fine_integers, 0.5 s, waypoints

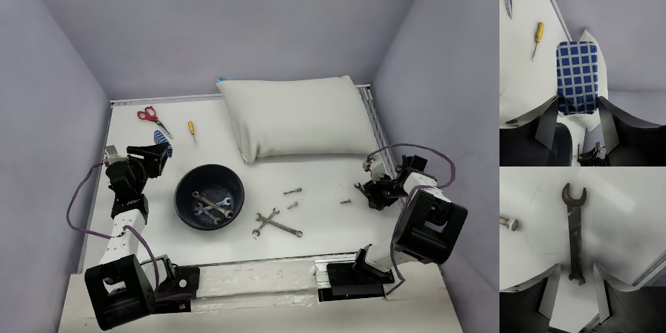R 242 -415 17, 31 21 -93, 55 -84 -1, 45. L 368 312 193, 96 -13 -24, 20 -25 95, 52. Camera -111 41 969, 47 -1 -88, -3 -100 -1
24233,-41461,1712,-28504,-8503,-5541,4534,36812,31173,19342,16186,11262,11444,5239

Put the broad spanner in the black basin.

24277,-41467,1488,-28508,-8532,-5396,55,36812,31173,19341,16197,11278,11429,1160
